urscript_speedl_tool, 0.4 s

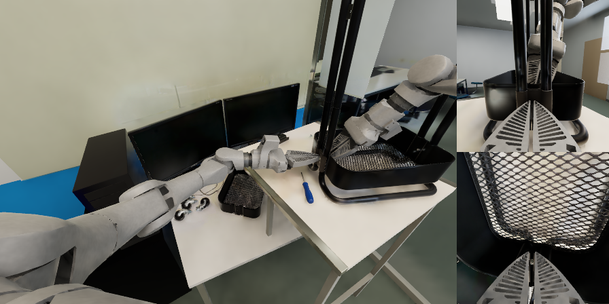R 328 438 541, -48 85 22, 2 26 -97, 7. L 282 442 546, 100 7 2, 2 0 -100, 3. Base. Head 13 36. Camera 547, -5 58 81, 100 9 0

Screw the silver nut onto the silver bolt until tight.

speedl(in_tool([-0.001, -0.001, 0.001, -0.06, -0.01, 0.04]), a=5) # right
rq_move(249) # right
speedl(in_tool([0.000, 0.000, 0.000, 0.00, 0.00, 0.00]), a=5) # left
rq_move(248) # left
set_base([0.000, 0.000, 0.000])
set_head([0.00, 0.00])
